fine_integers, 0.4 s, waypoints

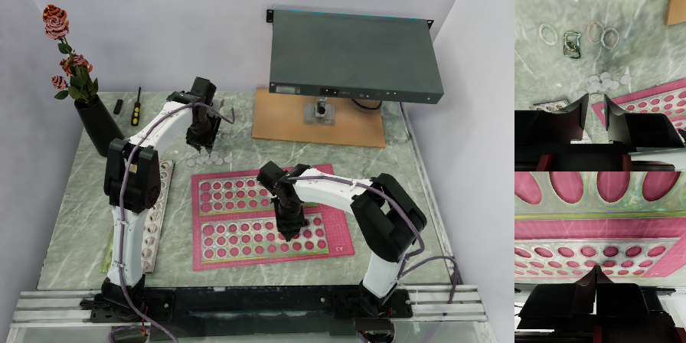R 186 -102 17, 1 -1 -100, 8 -100 1, 0. L 460 145 60, 33 -9 -94, -29 -96 -1, 30. Camera -170 6 949, 52 -2 -85, -2 -100 1
18560,-10158,1724,31327,1261,77,0,46048,14540,6028,30208,-4437,5374,3025

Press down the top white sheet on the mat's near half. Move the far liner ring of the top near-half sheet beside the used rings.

18074,-10636,1404,31226,1278,-189,0,51490,14425,5959,29680,-4374,7058,2000
